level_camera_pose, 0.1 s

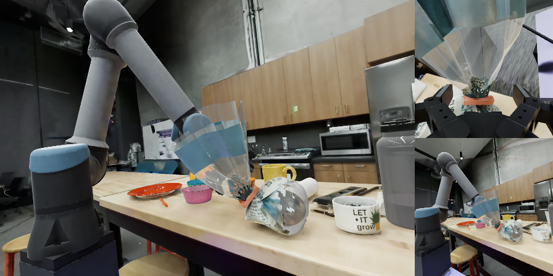R 56 92 519, 8 44 -90, -82 54 19, 85. Camera 207, 0 -3 100, 99 11 0
R514523380508544410418554519085

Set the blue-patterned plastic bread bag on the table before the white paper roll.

R513515393508544410419555519085
